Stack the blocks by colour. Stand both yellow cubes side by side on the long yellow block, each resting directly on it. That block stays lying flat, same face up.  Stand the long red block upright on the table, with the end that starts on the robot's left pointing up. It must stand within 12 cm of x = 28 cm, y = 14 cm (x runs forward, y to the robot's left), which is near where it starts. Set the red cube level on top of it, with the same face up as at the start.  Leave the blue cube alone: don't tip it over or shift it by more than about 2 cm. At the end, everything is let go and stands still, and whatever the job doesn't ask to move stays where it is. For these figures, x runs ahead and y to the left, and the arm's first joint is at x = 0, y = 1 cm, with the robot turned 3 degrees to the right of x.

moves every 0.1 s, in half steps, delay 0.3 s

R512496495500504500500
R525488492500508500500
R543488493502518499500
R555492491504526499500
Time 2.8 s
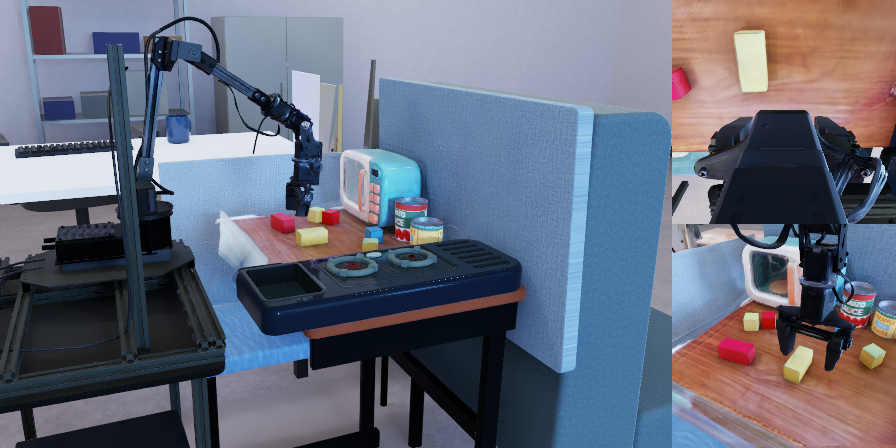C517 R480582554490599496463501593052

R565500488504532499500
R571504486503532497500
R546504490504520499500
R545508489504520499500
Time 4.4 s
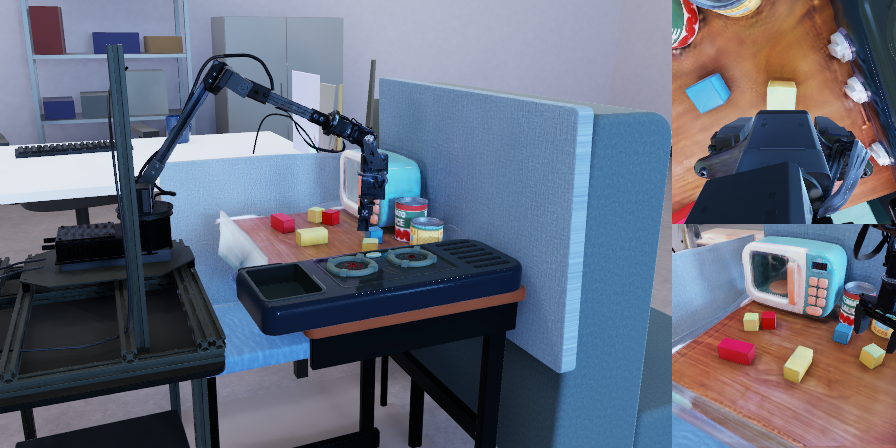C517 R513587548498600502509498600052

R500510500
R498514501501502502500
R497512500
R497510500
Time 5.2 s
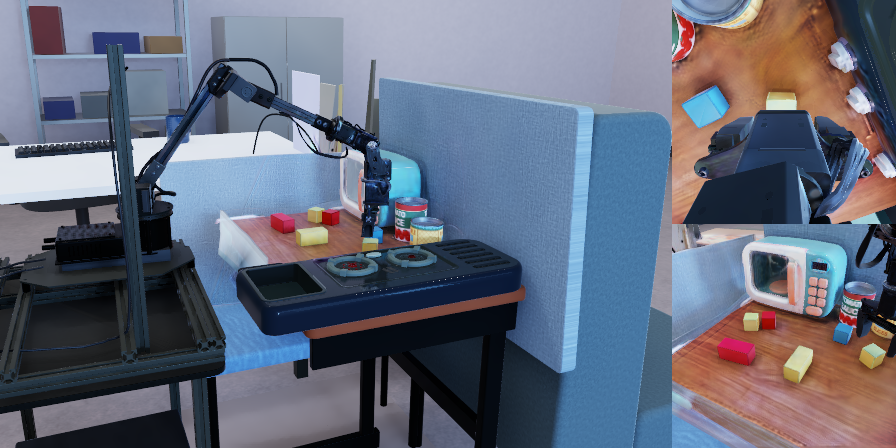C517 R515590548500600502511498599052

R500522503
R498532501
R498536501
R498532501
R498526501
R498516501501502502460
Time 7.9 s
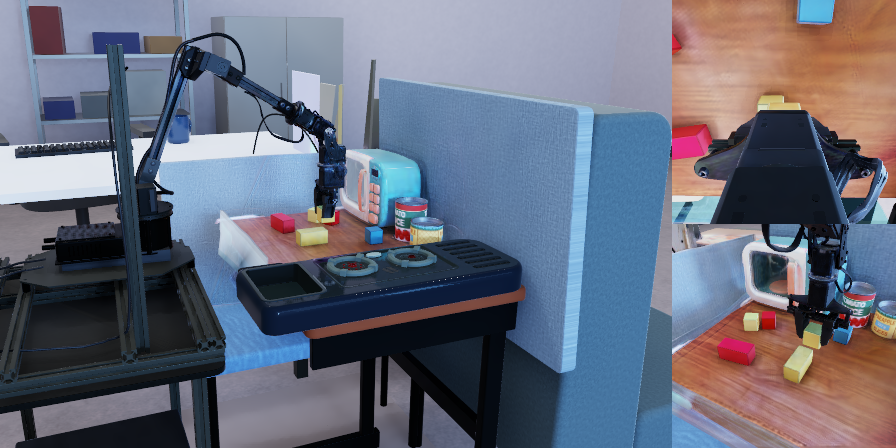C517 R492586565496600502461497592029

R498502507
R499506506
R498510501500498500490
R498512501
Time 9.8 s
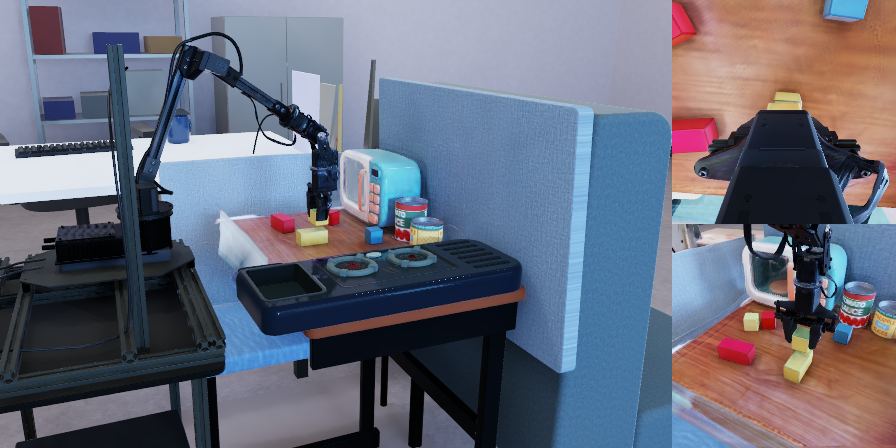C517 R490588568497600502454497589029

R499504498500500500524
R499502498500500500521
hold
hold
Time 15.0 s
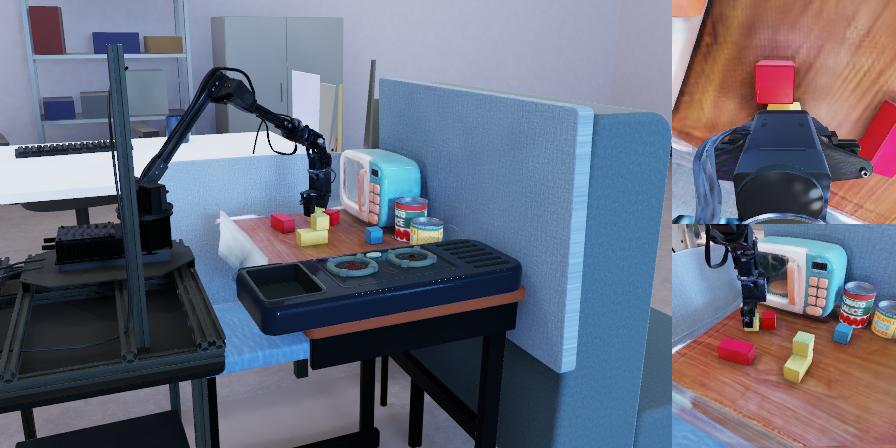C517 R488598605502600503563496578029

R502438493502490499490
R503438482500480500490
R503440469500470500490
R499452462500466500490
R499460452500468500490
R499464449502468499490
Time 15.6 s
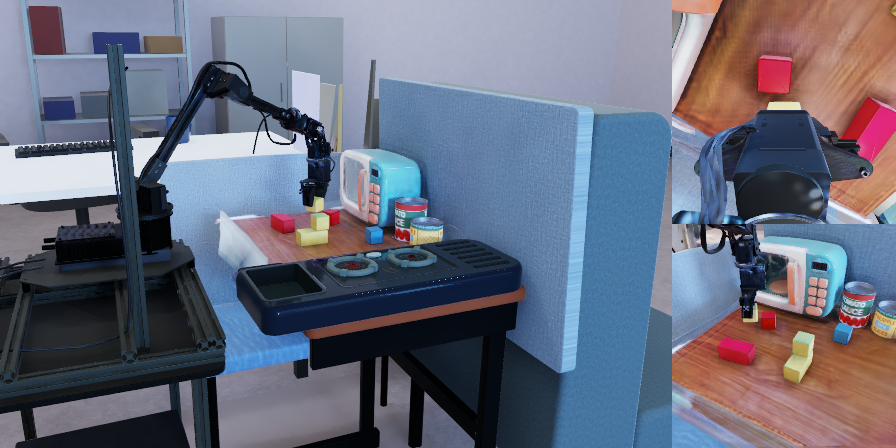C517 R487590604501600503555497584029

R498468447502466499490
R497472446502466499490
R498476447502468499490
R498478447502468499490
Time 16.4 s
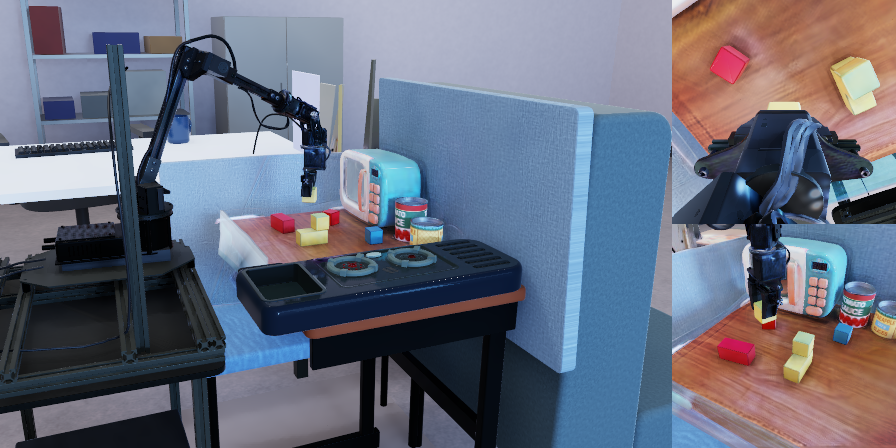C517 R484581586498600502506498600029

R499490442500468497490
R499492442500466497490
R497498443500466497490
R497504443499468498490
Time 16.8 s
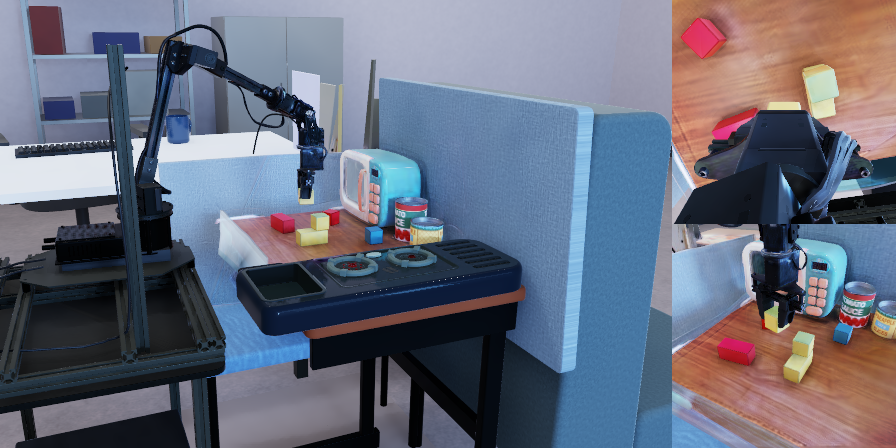C517 R483579575497600502480498598029

R499502462499482498490
R502514480
R502524493500496500490
R499528493
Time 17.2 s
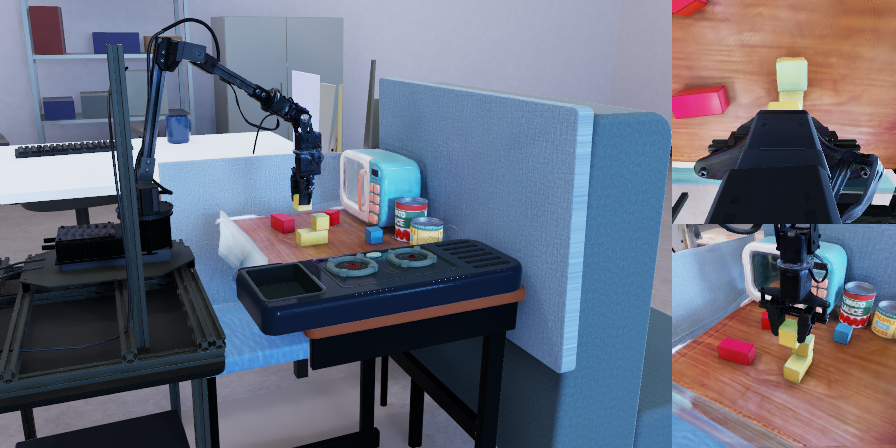C517 R481580565497600501458498591029

R502524493
R499520493
R501518494498496501490
R501514494
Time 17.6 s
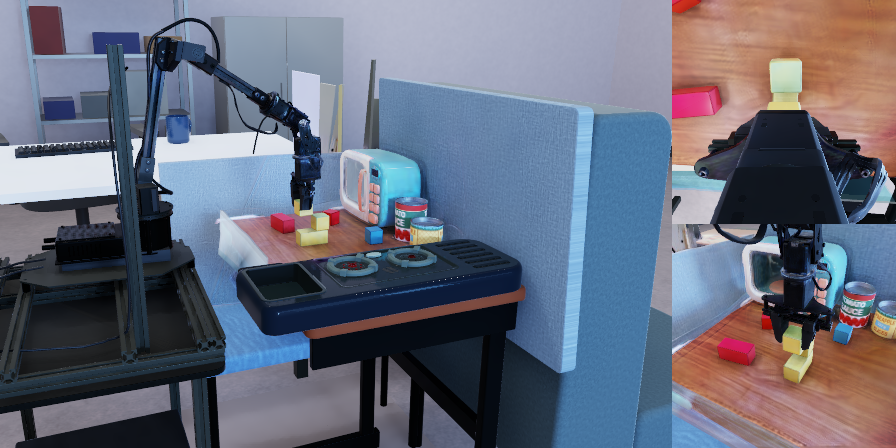C517 R482582564499600502456498590029

R501514494
R502514496
R502514496
R502508496
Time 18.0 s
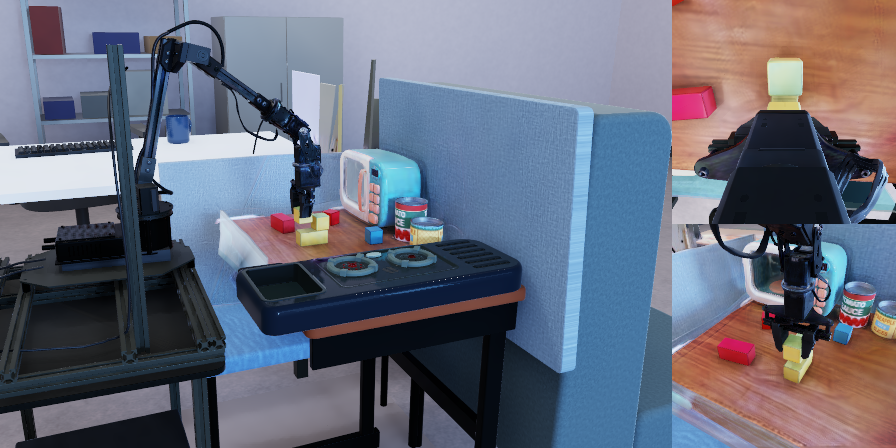C517 R482586564499600502455498589029

R502502496
hold
hold
hold
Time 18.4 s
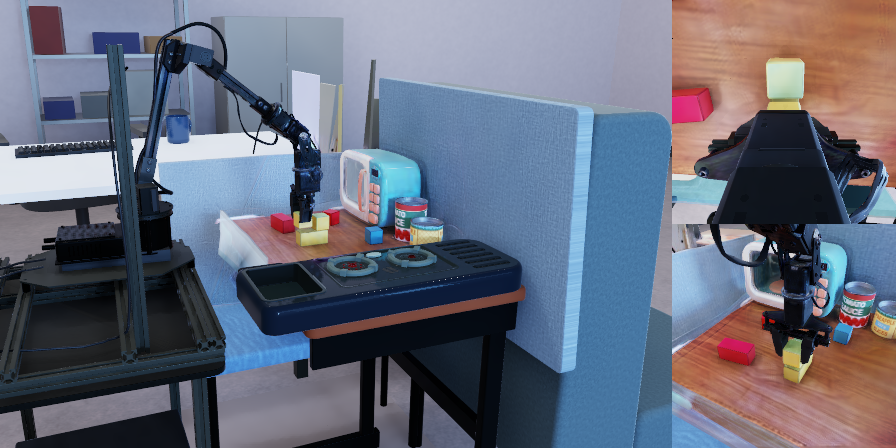C517 R481588563498600501455498589029

hold
hold
hold
hold
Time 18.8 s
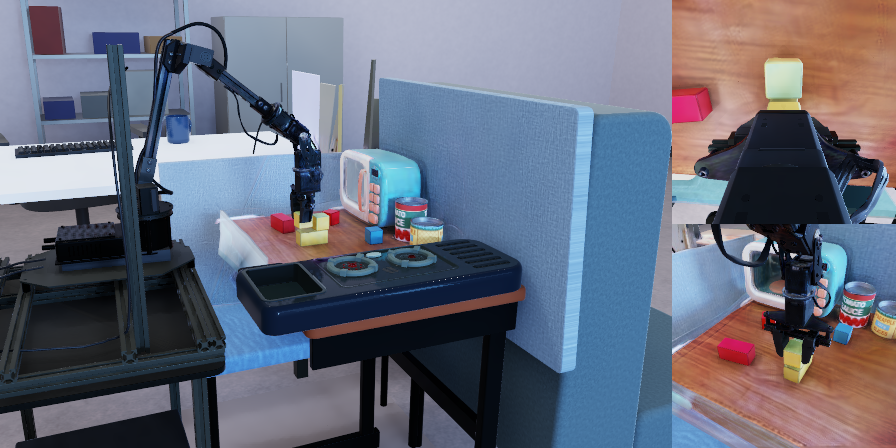C517 R482588563498600501454498589029

R505504506503502500490
R513508513504506499490
R504516507503504500490
R493518501501504504490
R493510501501504504524
R496504501501502502524
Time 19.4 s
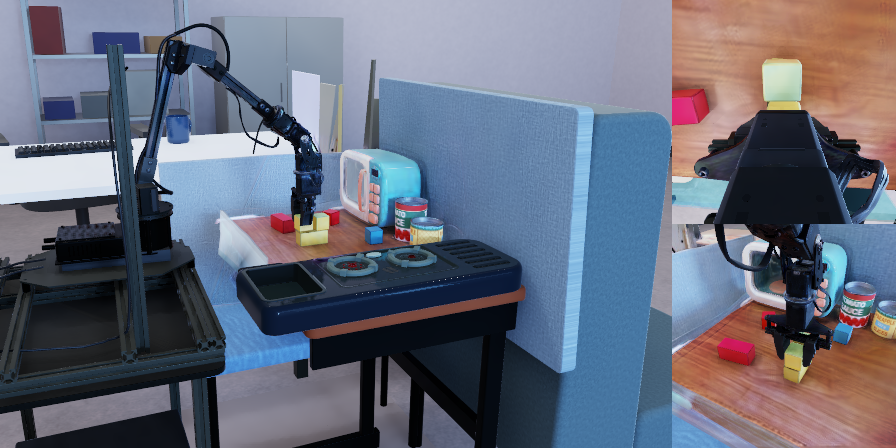C517 R482590563498600501454498589029

R497504503501502502521
hold
hold
hold
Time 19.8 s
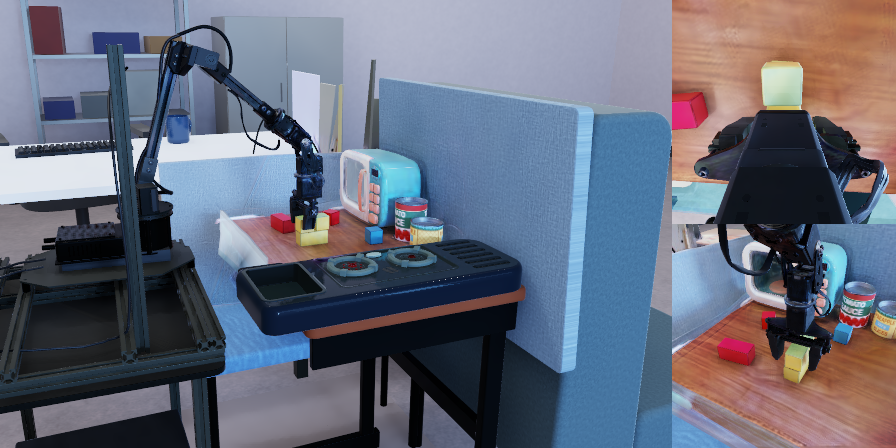C517 R482591563497600501455498589050

hold
R503474503
R507448505502500496500
R505440506498506491500
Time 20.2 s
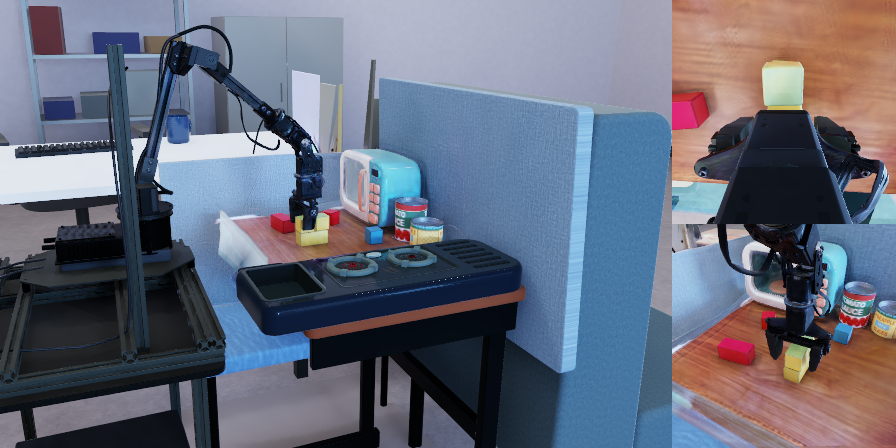C517 R482591563497600502455497589051

R503440510496512485500
R496458514495520481500
R491472523496526480500
R488482526495526481500
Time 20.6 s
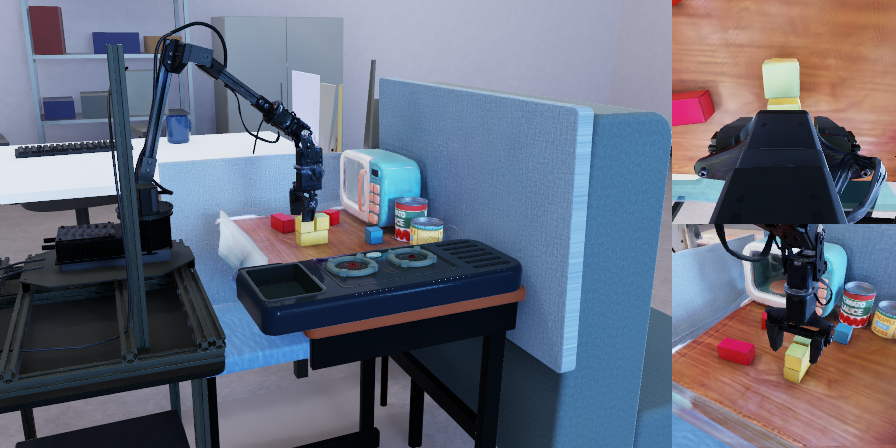C517 R482586563498600501460498592051

R486490527493526479500
R484492528493526479500
R484492528495526481500
R484498528495526481500
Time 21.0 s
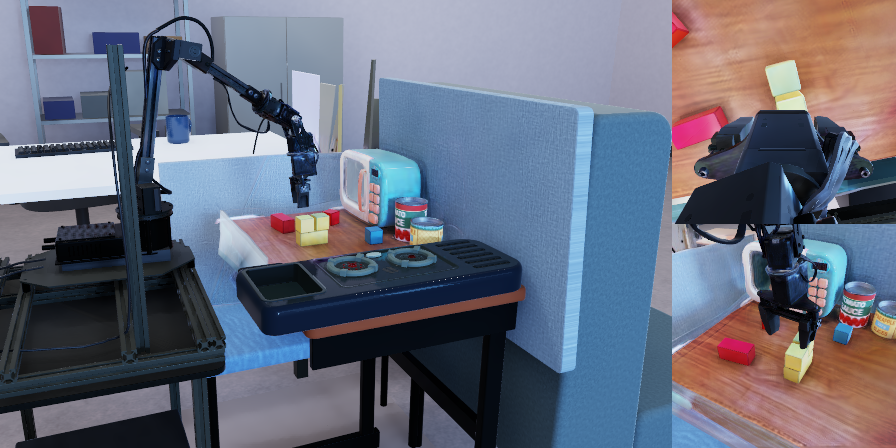C517 R481581567511599496481506598051

R486504527492526484500
R484504528492524484500
R484502528492526481500
R483502527492528481500
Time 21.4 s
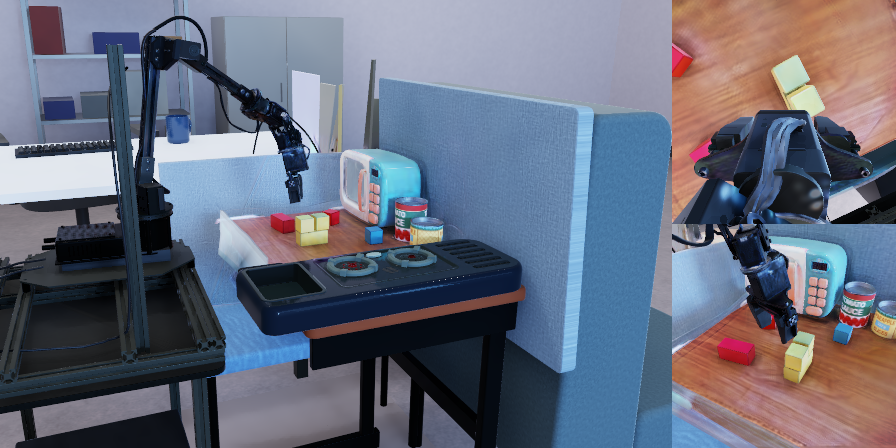C517 R479580572524597489505510599051

R484502528492526481500
R486502527490526482500
R487502529492526481500
R487504529492528481500
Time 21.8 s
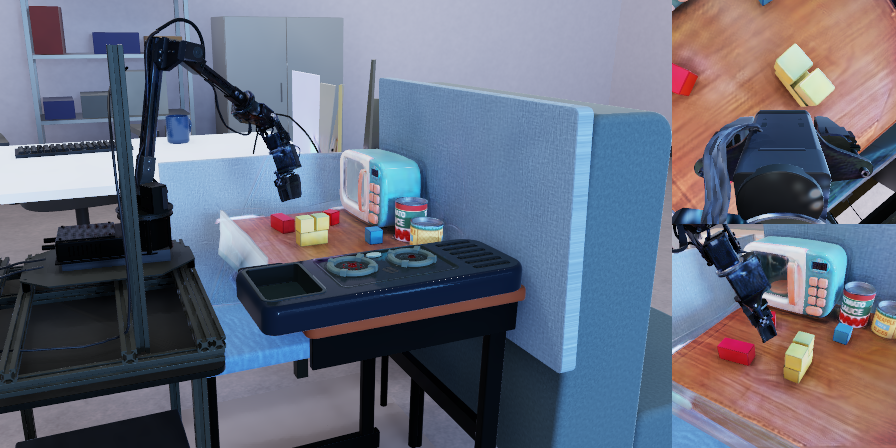C517 R477580576533592479528511595051

R486504527492528481500
R486504527492526481500
R486504527492528481500
R486506527493528479500
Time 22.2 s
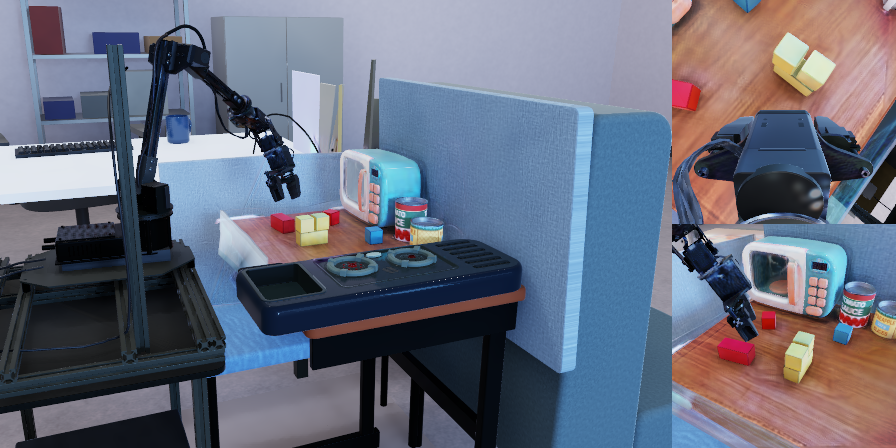C517 R474582581538587467550510586051

R488508526493528479500
R488508526492528481500
R489508525492528481500
R488512520494522484500
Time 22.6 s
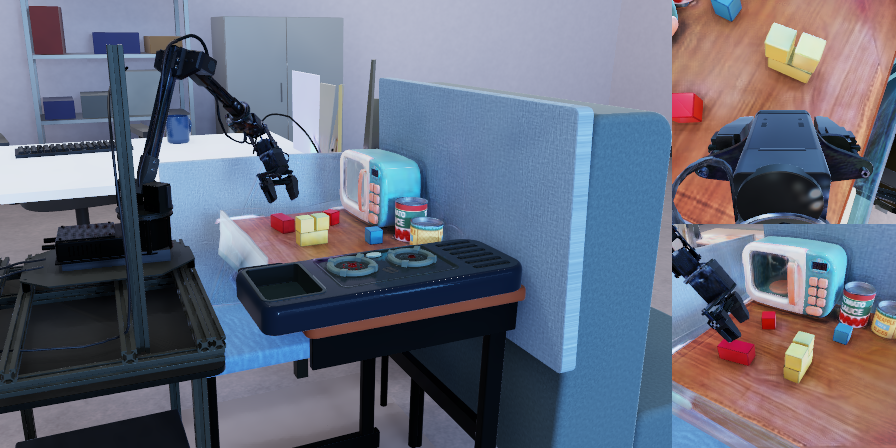C517 R472583585540580456569505572051

R488512517495516491500
R489510512496512493500
R492506509499510496500
R494508505
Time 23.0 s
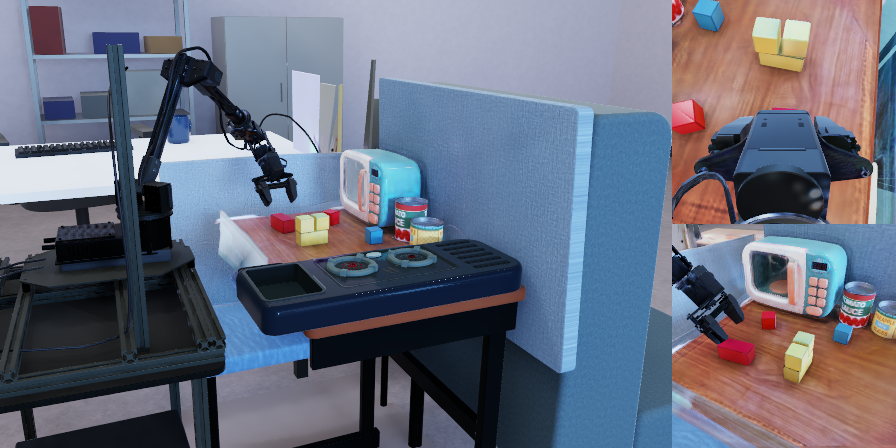C517 R470586589540574445581500558051

R495510504500500500500
R494512502
R496510501498498501500
R498506504
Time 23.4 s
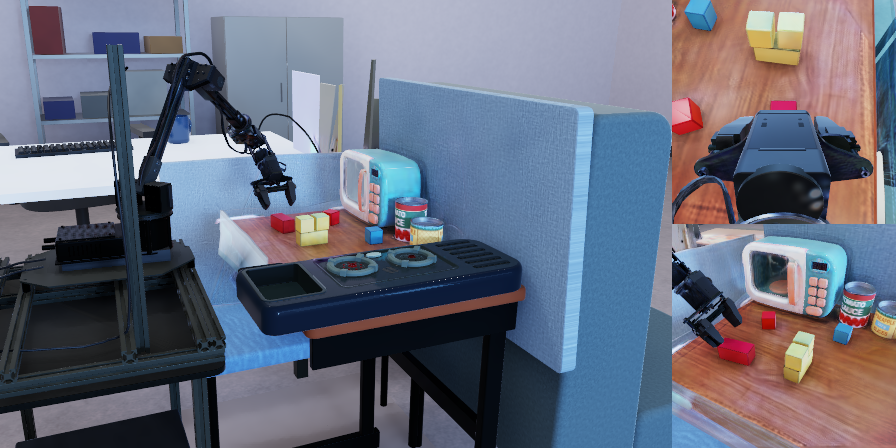C517 R470588590538573443584499554051

R498502504
R498500504
R498500504
R498498504
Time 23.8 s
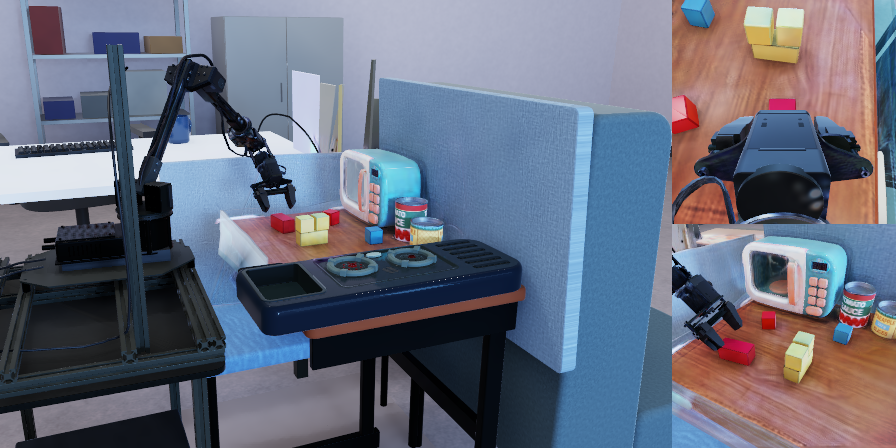C517 R469589590538572442584499554051

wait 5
R503510500500500497500
R507518499501502494500
R504528499
R503534497
R503530497
R503526497
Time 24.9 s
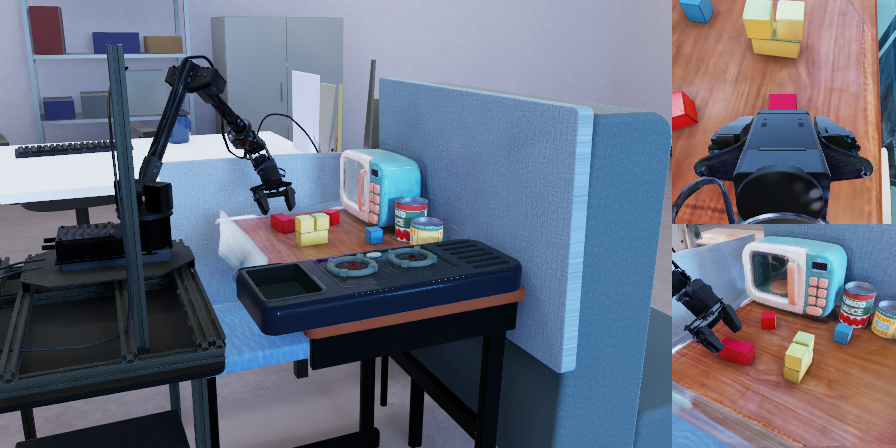C517 R469591590538572443584498554051

R503514497497500497460
R503504497497500497460
R503500497499500498462
R503498497499500498472
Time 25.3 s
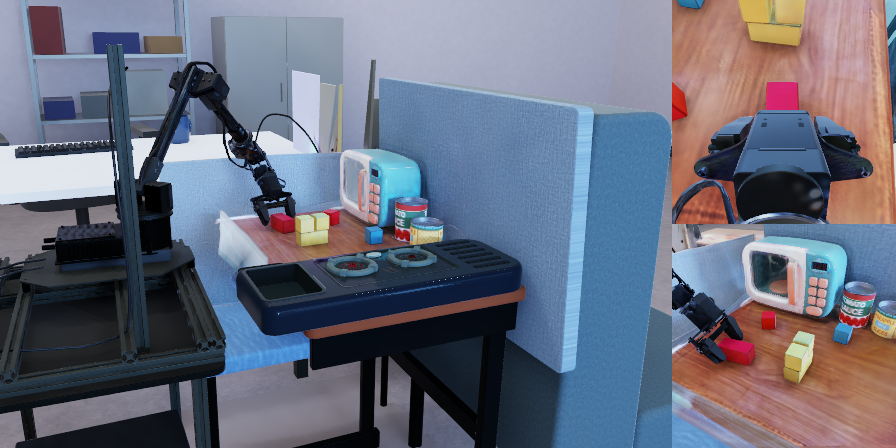C517 R469597590539572442584498554045

R503498500499500498472
R503500500499500498472
R502486499504500502490
R503472500508500506490
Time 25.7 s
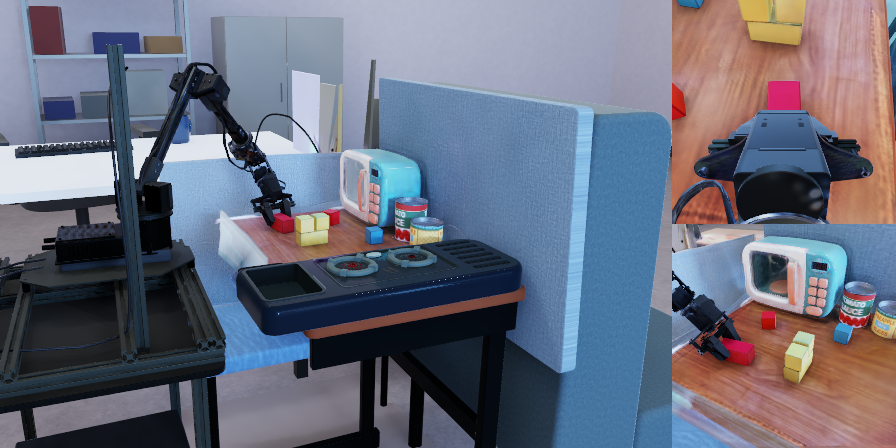C517 R469597590539572442584498554029

R503476500517498514490
R501482502522496521490
R505486496525494524490
R503488495527494524490
R503488495529494526490
R503488495529494526490
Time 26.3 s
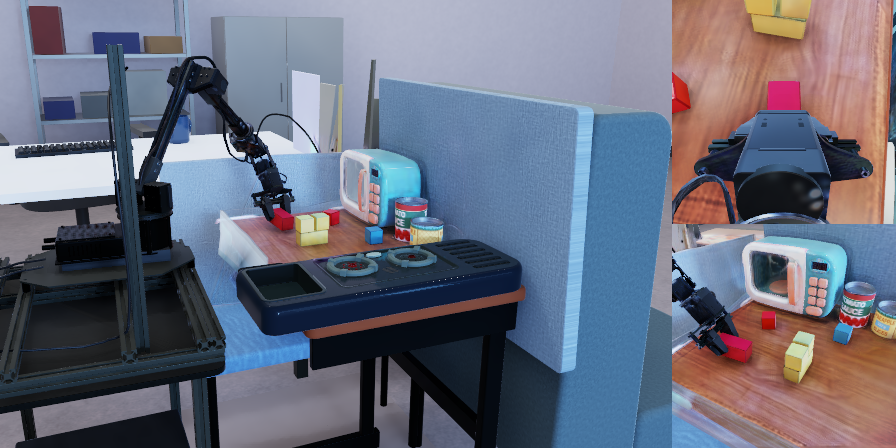C517 R469595591533581451582501558029

R505488493527496524490
R505488493527496524490
R506488495529494526490
R508488494529494526490
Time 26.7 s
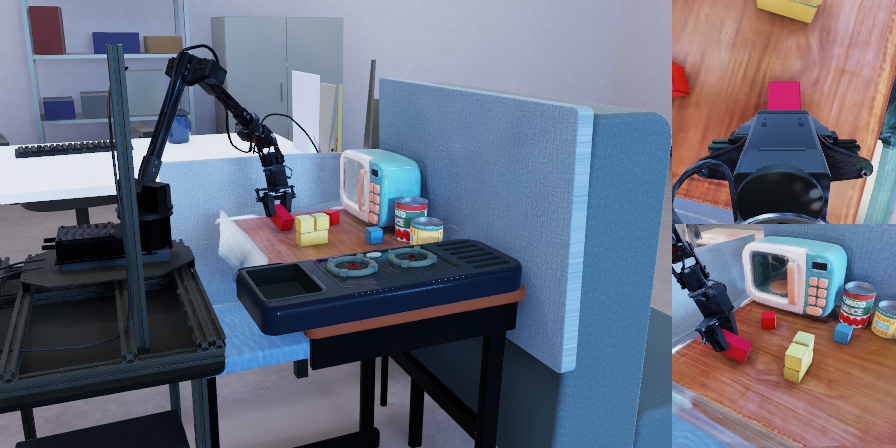C517 R469594591519593470578505563029

R505488493527496524490
R505488493527496524490
R505490493526494525490
R505490491526494525490
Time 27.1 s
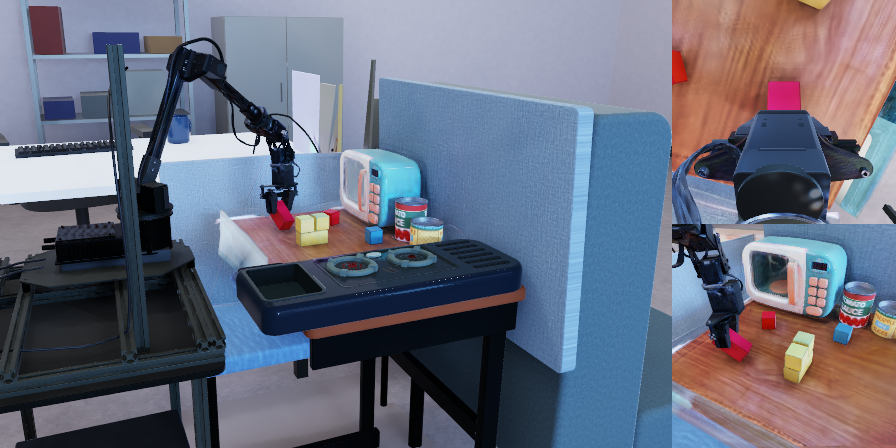C517 R469592591501599489573507568029

R505492491526496528490
R506494492526496528490
R505494491526496528490
R506492492527496527490
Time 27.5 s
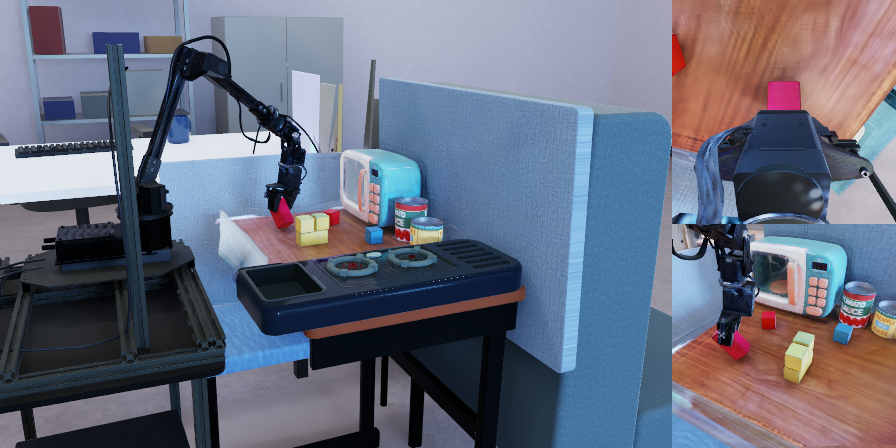C517 R469591591484598508567506574029

R508490494527494527490
R508490494527494527490
R508492494527494527490
R508492494527494527490
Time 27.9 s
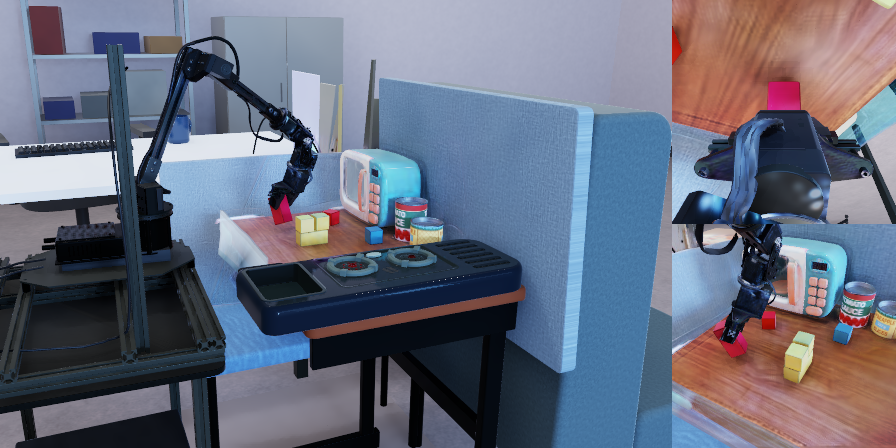C517 R469588590465591524563503578029

R508492494525496524490
R509492492522496521490
R509500495513498510490
R507508496
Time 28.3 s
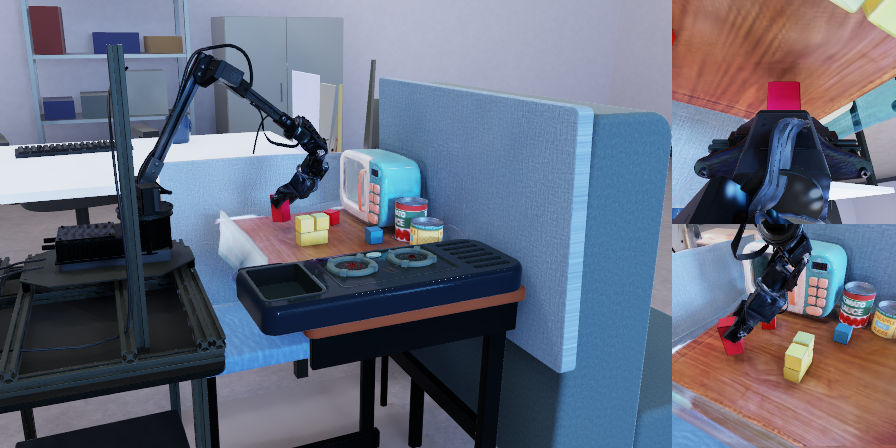C517 R469587589448577537558500582029

R506512501
R506506501
R506500501
R506496501
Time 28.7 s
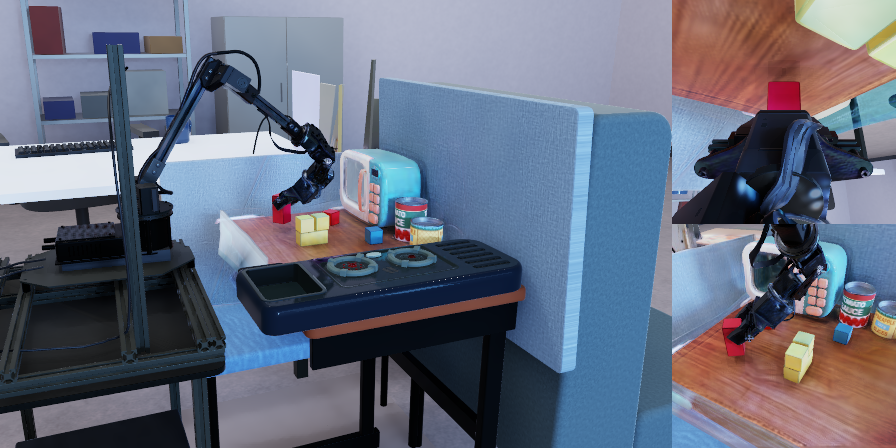C517 R470588588442571541556499583029

R506498501
R506496501
R504498502
hold
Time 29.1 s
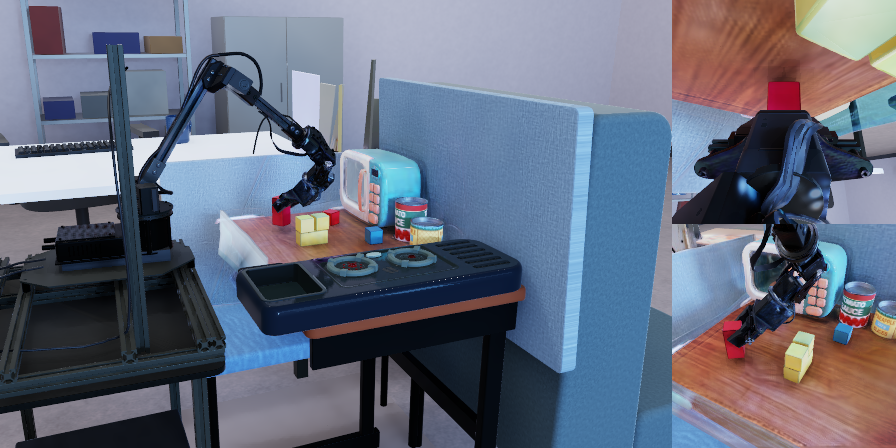C517 R470589588441570540556499583029

hold
hold
R503508500502502499490
R504516502
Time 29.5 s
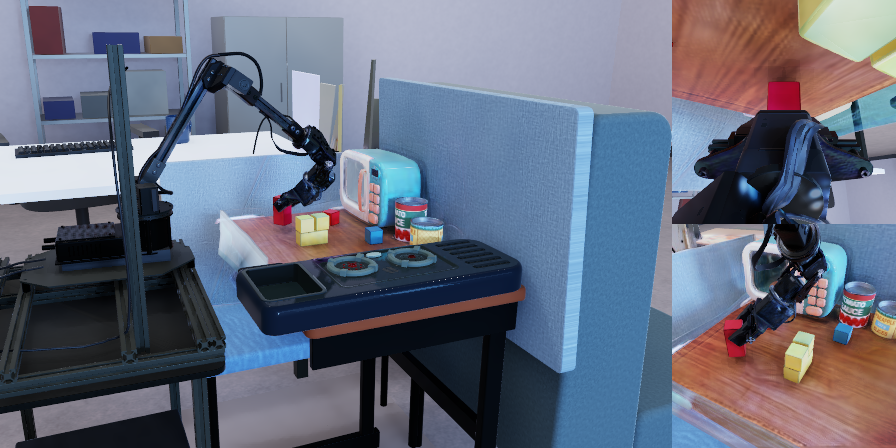C517 R470588589442570541556498582029

R499520498498502501490
R491520495495502504490
R493512495497502503524
R496506498498500501524
R496504498498500501521
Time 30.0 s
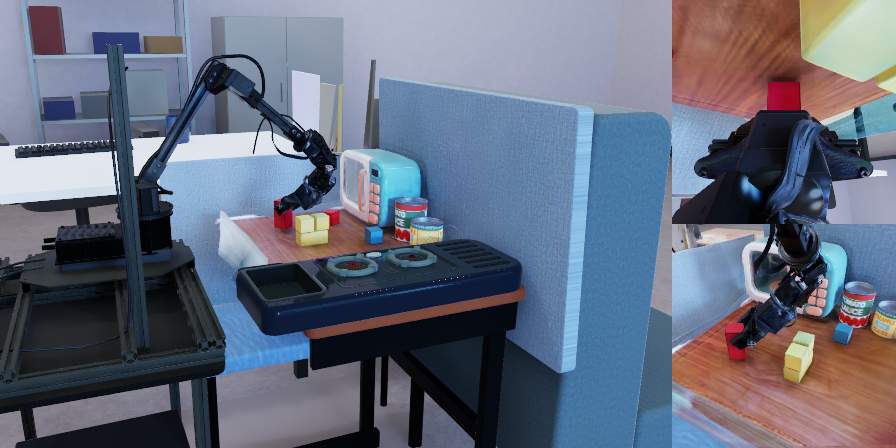C517 R471591589442570542557497582029

R496504498
R496504498
R496504498
R496504498
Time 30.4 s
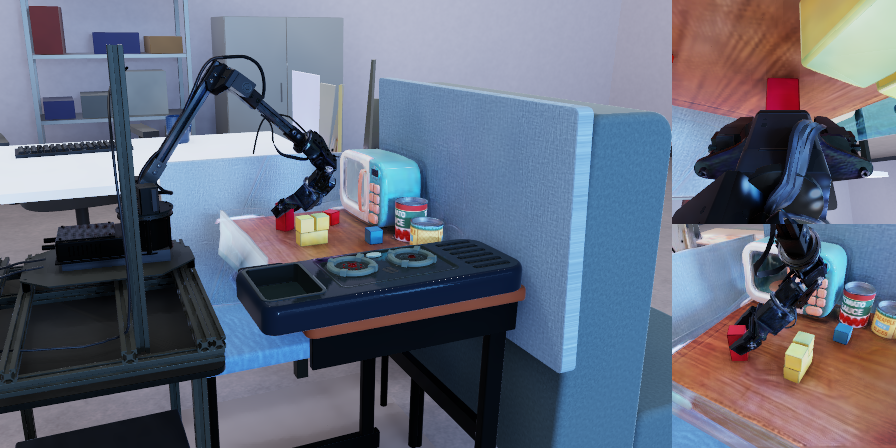C517 R471591589443570542557498582051

R500478500499498498500
R506452501500498497500
R507434505498498491500
R505424506494496489500
R524454517488496479500
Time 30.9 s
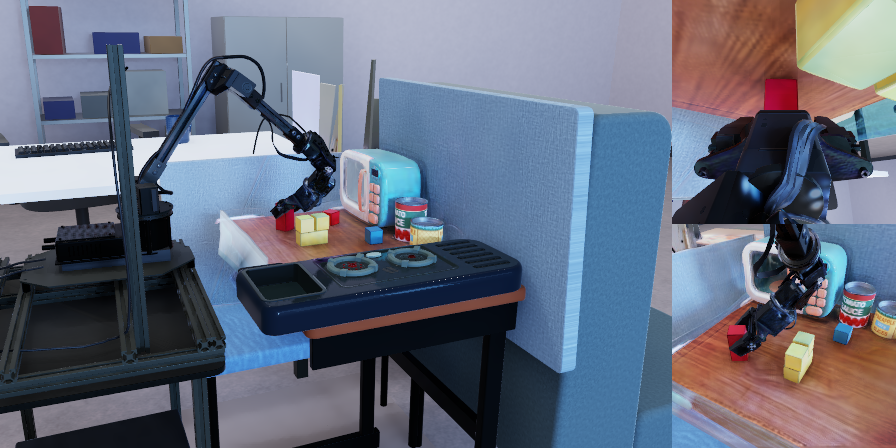C517 R471591588442570542558498582051

R539490522481498471500
R542506525480500470500
R543506527481500467500
R542508525479498468500
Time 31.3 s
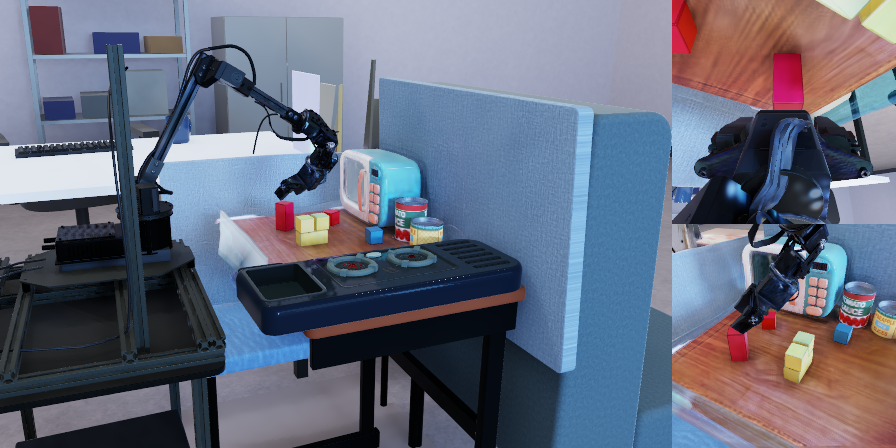C517 R474581589449578537557498582051

R540510527480498470500
R540512527480500470500
R542512525480500470500
R540512527480498470500
